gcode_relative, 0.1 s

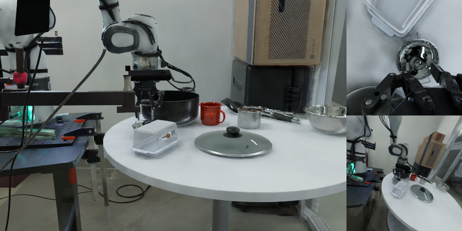R 378 -21 70, -2 1 -100, -100 -2 2, 41. Camera 341 -1095 346, 12 96 -25, 99 -13 0

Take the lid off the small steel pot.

G91 G1 X-0.6 Y0.0 Z-2.4 A0.0 B0.0 C0.0 S40.7
